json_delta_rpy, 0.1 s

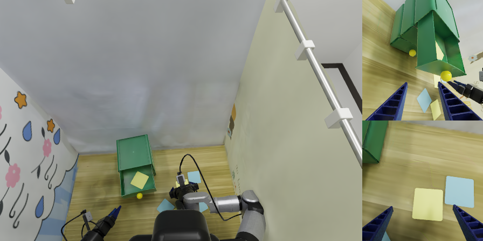R 355 -39 98, 59 18 -79, 28 -96 0, 97. L 227 292 198, 83 -35 -43, 12 -64 76, 51. Camera 67 -22 1368, 49 -2 -87, -3 -100 0

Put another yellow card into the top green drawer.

{"right": {"position": {"x": -2.7, "y": -3.4, "z": -11.7}, "rotation": {"roll": -0.3, "pitch": -0.4, "yaw": -1.2}}, "left": {"grip": 0.50}}
